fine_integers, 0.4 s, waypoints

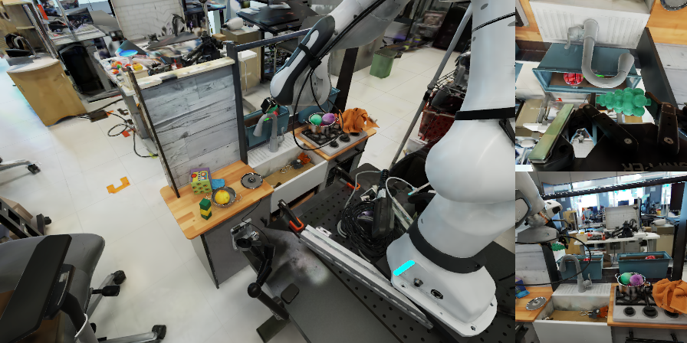R 698 -68 268, 56 4 -83, -12 99 -3, 73. Camera -15 472 781, 60 -40 -70, -56 -83 -1
69839,-6847,26759,-1603,25407,93,7348

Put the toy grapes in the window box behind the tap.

78905,-6389,24560,-2312,25788,-323,3402
